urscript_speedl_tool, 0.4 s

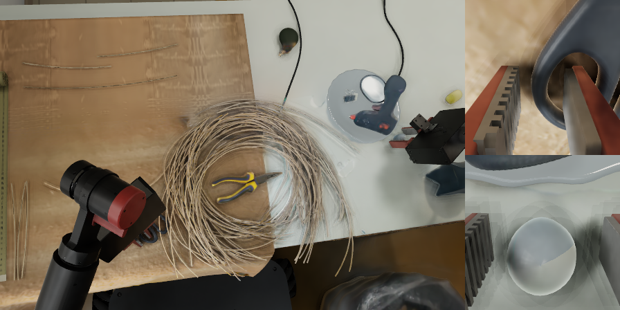R 534 774 282, -25 93 26, 73 0 69, 43. L -68 777 40, 20 96 -20, 70 0 71, 17. Camera 792, 14 95 27, 99 -15 0

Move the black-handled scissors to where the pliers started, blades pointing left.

speedl(in_tool([-0.002, -0.002, 0.000, 0.00, 0.00, 0.00]), a=5) # right
rq_move(184) # right
speedl(in_tool([0.000, 0.000, 0.000, 0.00, 0.00, 0.01]), a=5) # left
rq_move(255) # left
